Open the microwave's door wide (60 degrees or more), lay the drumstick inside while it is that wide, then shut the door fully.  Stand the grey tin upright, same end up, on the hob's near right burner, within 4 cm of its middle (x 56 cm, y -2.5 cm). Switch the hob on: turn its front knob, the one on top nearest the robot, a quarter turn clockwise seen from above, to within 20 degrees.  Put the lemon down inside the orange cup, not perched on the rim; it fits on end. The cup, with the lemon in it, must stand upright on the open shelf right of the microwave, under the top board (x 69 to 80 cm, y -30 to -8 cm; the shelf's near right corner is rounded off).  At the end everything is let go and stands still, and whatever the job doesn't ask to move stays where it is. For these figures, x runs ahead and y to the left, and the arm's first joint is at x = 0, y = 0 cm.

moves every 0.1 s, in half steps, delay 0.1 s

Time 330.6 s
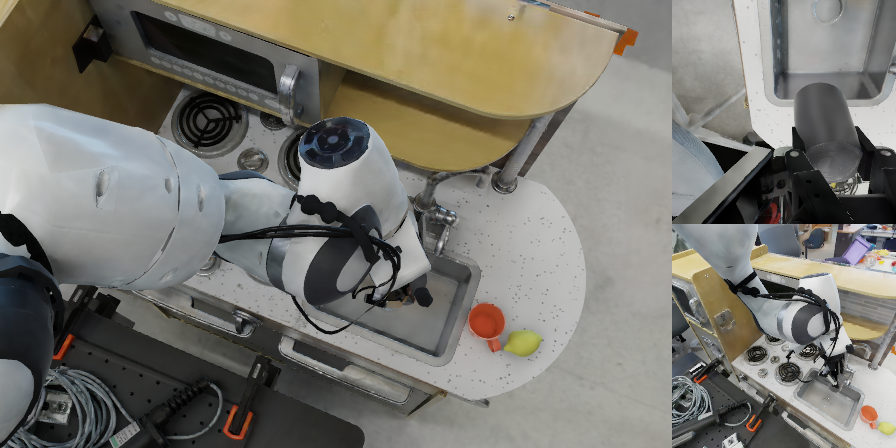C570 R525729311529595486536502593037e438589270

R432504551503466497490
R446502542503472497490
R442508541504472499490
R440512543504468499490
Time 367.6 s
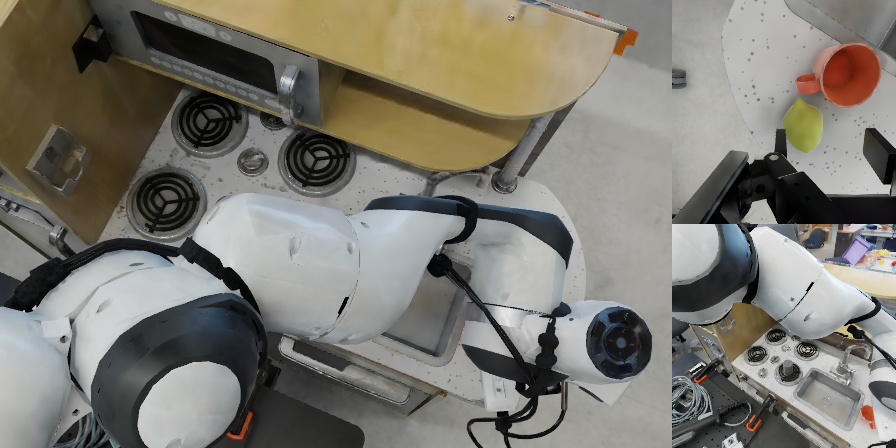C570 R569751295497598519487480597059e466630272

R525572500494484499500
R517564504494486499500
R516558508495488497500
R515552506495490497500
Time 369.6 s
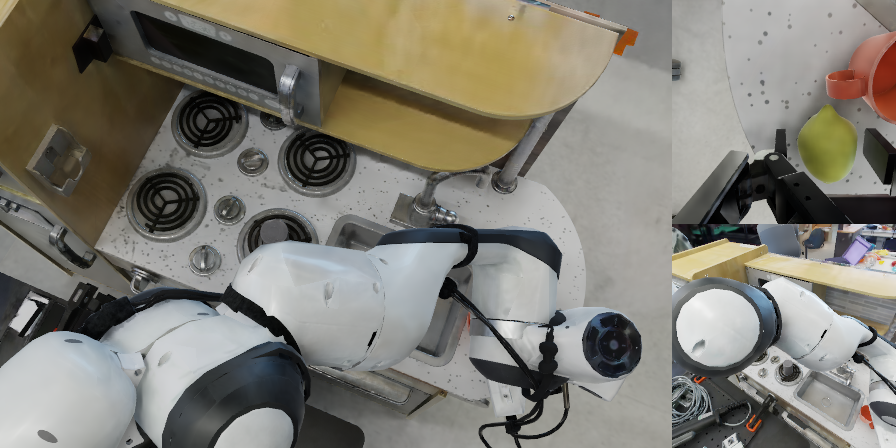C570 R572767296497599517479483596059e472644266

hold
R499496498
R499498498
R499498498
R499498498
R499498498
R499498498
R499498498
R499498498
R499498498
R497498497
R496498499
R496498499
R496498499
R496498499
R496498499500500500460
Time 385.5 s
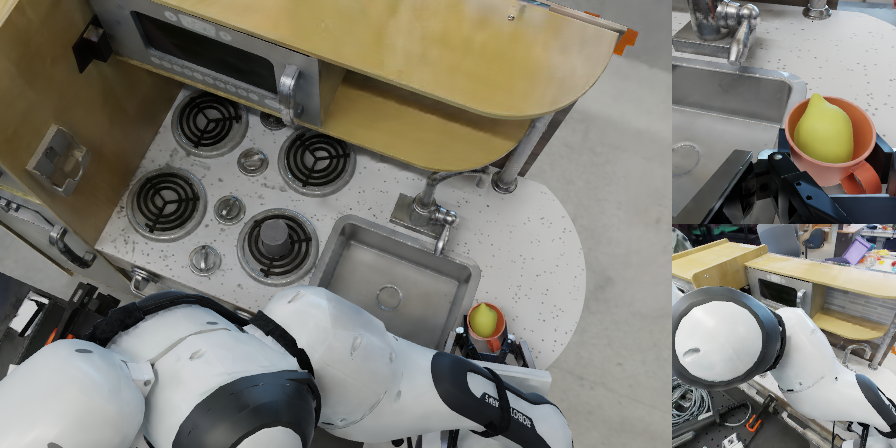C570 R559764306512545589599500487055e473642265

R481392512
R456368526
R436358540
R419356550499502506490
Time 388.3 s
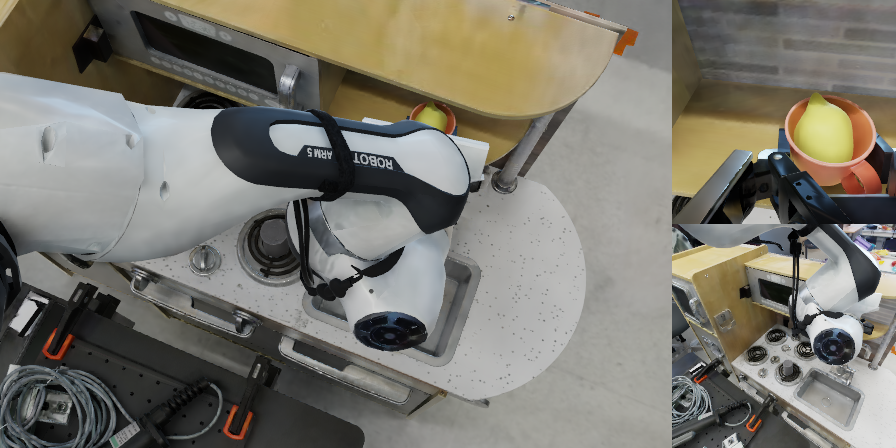C570 R532699355521545587597499477055e433592274

R511524515
R511518513
R509512513
R510508511
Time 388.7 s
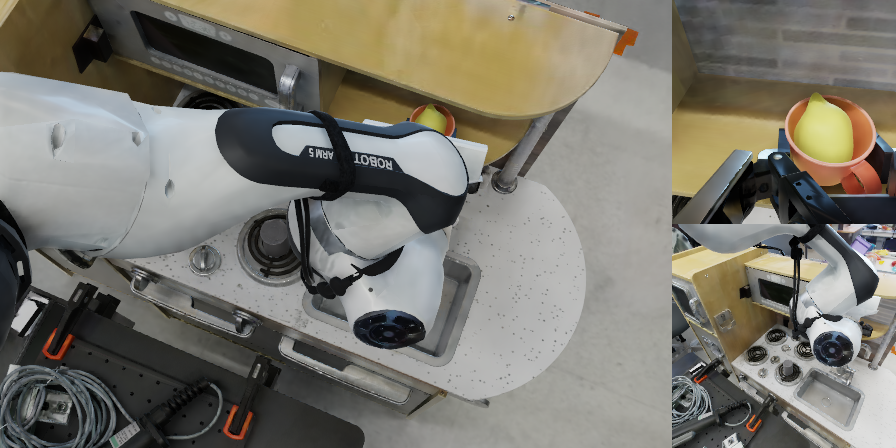C570 R532702356521546587597499477055e434594276

R508506510
R506506508
R505506505
R503504503
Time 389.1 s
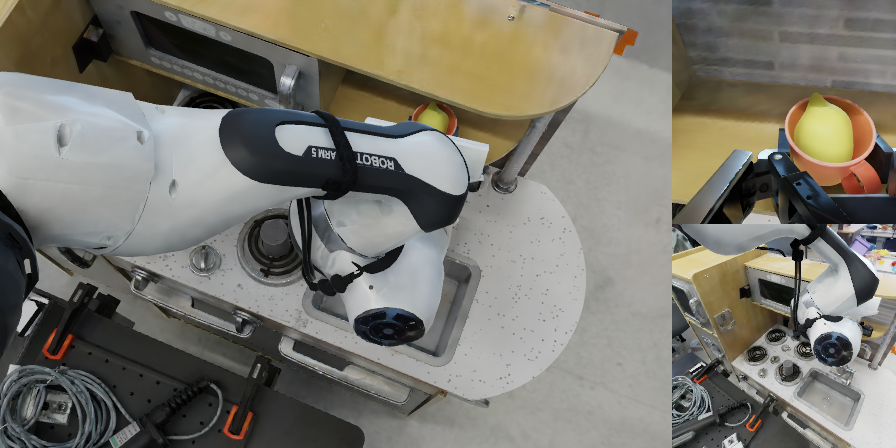C570 R533702357522545587597499476055e434595276

hold
hold
hold
hold
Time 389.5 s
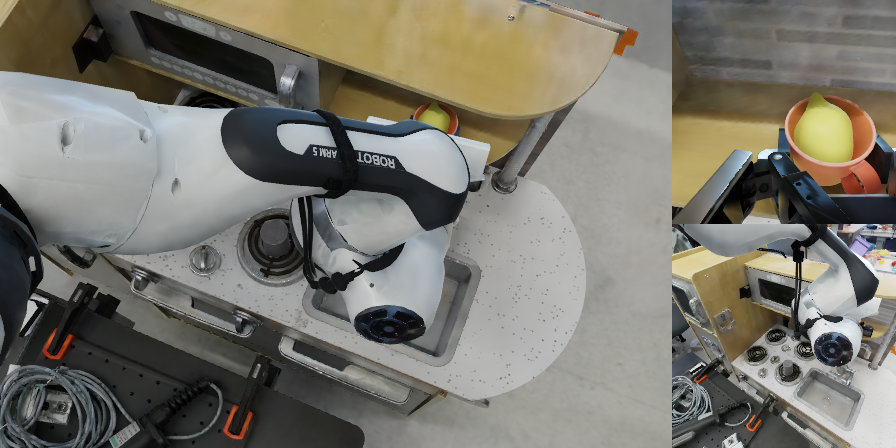C570 R533703358522545587597500475055e434595276

hold
R499498498500498500525
R499498498500498500525
R498498500500498500525
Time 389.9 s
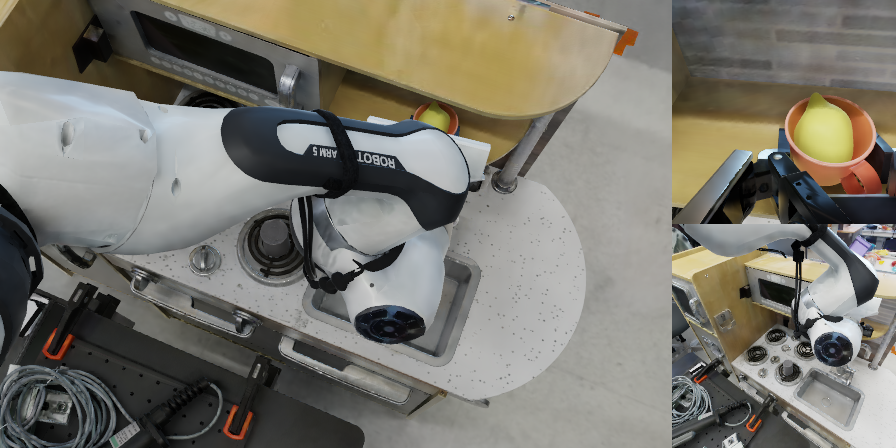C570 R533703357522545587597500475062e434595276

R498498500500498500519
R496498499500498500510
hold
hold
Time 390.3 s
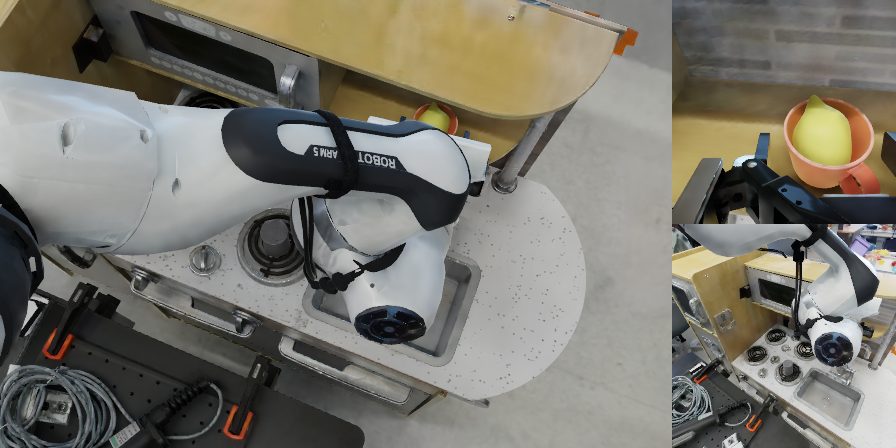C570 R533703357522545587597500475081e434595276

hold
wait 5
R495494486
R493490471
R485482445
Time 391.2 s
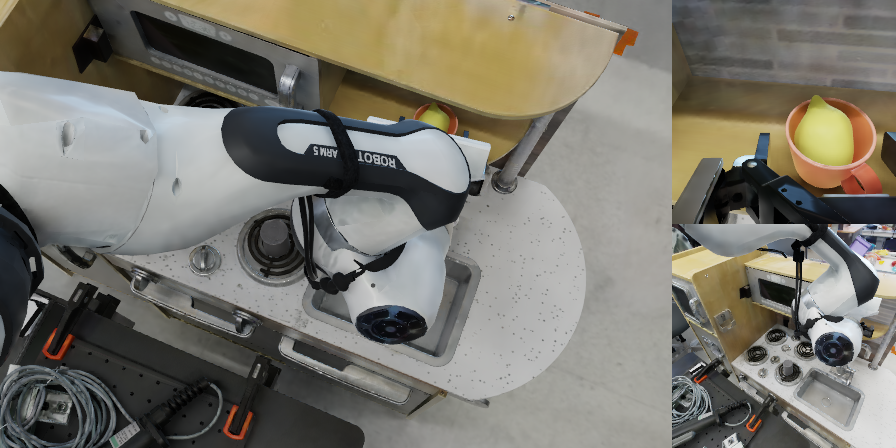C570 R533703357522545587597499476081e434594276

R477474420
R475472428
R470462422
R464456423
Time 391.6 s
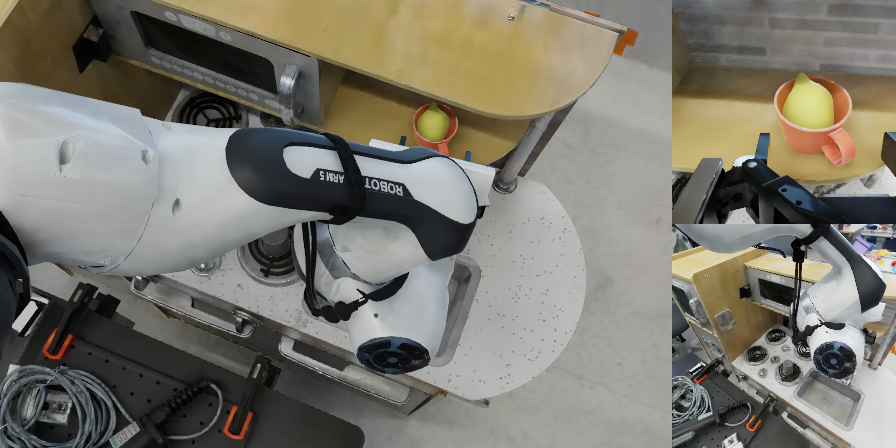C570 R533701347522546586597501475081e434590272

R462454422
R462454429
R464458439
R466464448
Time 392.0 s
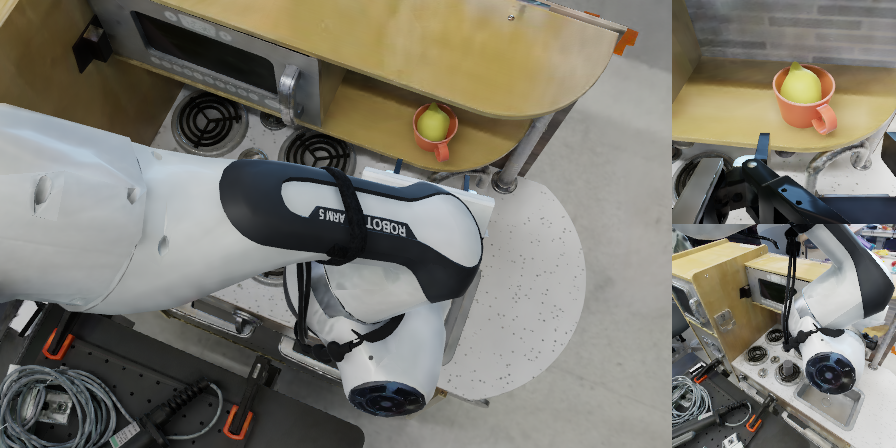C570 R530696337522546586597501475081e433583266

R469472459
R471476466
R476482473
R479484476
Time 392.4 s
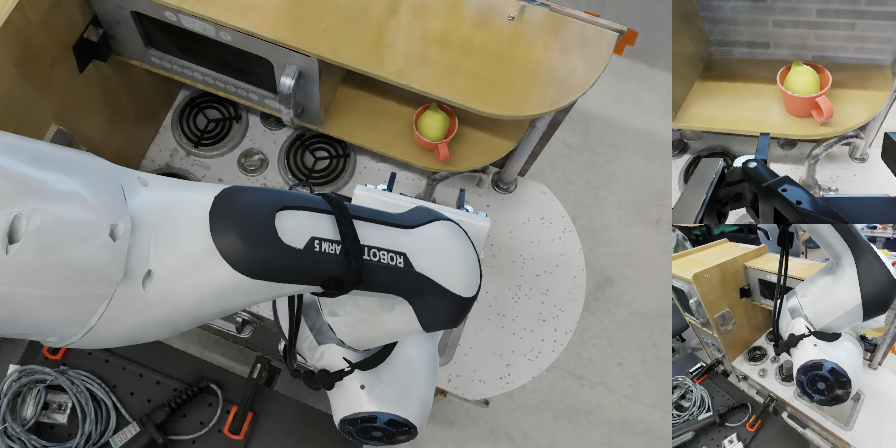C570 R528693332521545587597501475081e433578262

R483484479
R483484477
R483482477
R484484482
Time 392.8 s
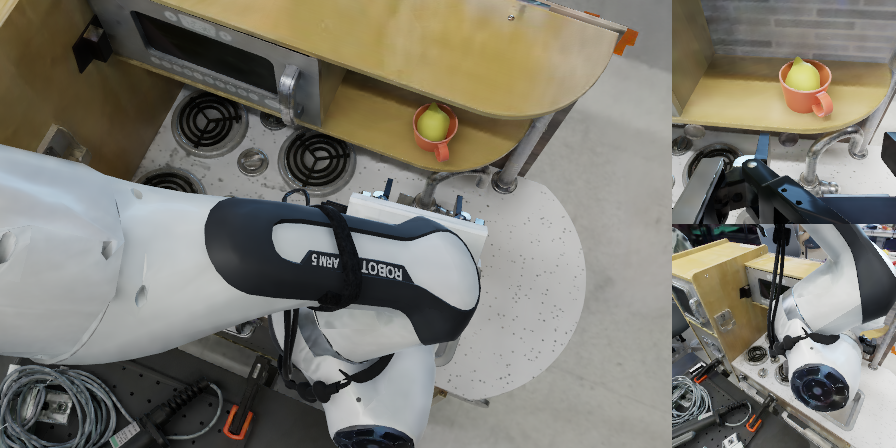C570 R527692330521545586597501476081e432577260

R487486486
R488488491
R489492493
R489494493
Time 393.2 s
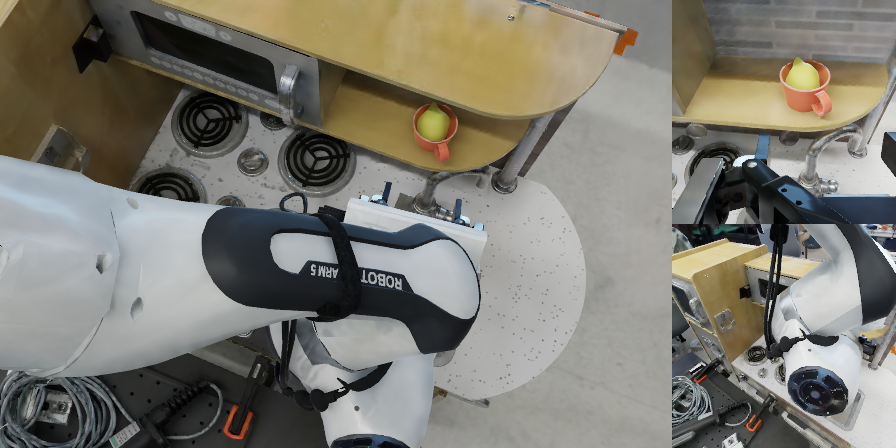C570 R527691329521545587597501476081e432575258

R489494493
R491494496
R495494497
R499496498
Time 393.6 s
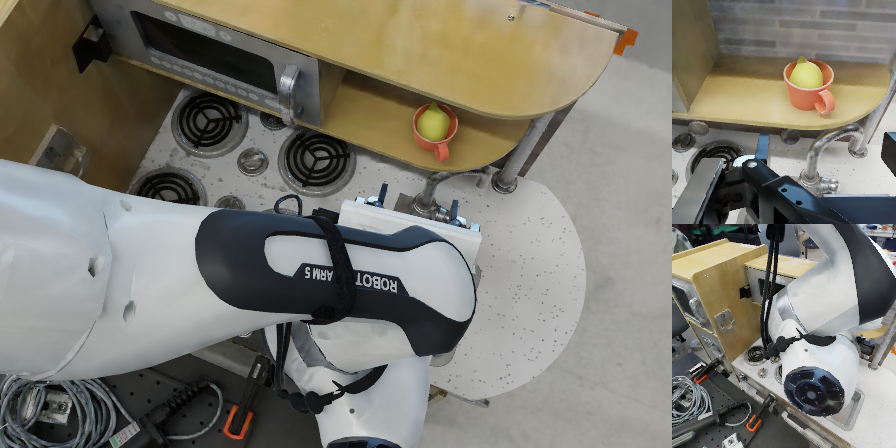C570 R525690328521545587597500476081e431575258

hold
hold
hold
hold
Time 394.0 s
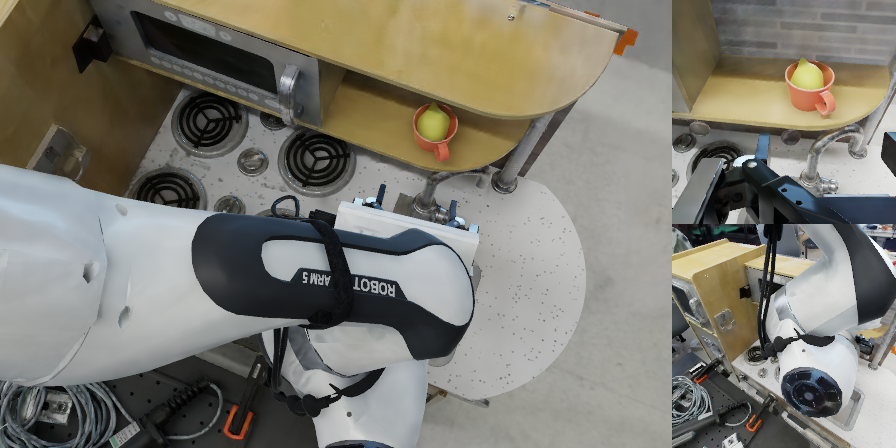C570 R525690328521545587597500476081e431574257

hold
hold
hold
hold
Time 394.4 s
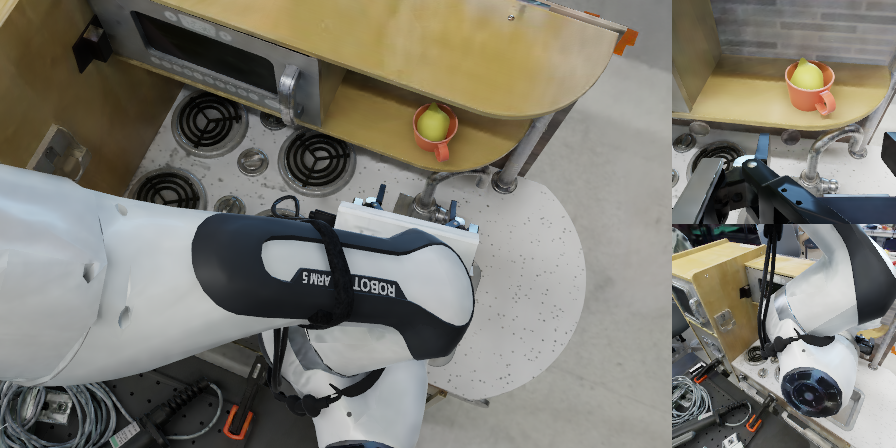C570 R525690328521545587597500476081e431574257

hold
hold
hold
hold
